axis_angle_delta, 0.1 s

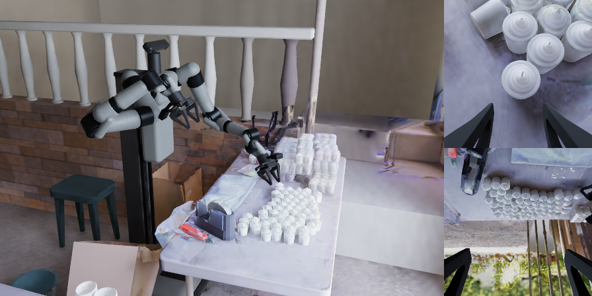R 282 -241 373, 57 1 -82, -2 100 1, 89. L 552 51 40, 56 -34 -75, -52 -86 1, 48. Camera 939 -1641 830, -33 88 -34, 93 36 0

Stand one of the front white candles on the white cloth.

left position: 1.5 -1.2 -0.8; rotation: -0.83 -0.32 -0.45 0.3; gripper: 4.7
